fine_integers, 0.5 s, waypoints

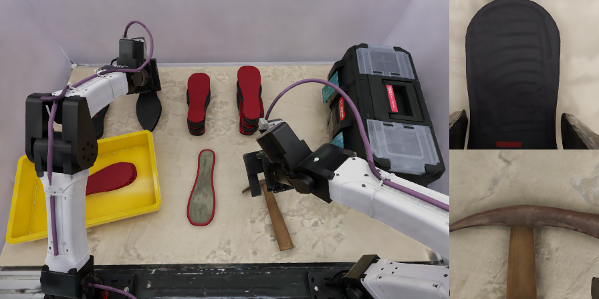R 242 -131 92, 46 12 -88, 24 -97 0, 89. L 615 257 41, 72 13 -68, 17 -98 0, 57. Camera 0 -7 694, 49 -1 -87, -1 -100 0
24190,-13113,9167,-29670,-3619,-7450,8944,61470,25720,4083,-28055,-2431,-12166,5672

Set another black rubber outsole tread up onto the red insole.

24187,-13116,9165,-29662,-3617,-7461,8996,62509,24919,13481,-28045,-2269,-12416,1711
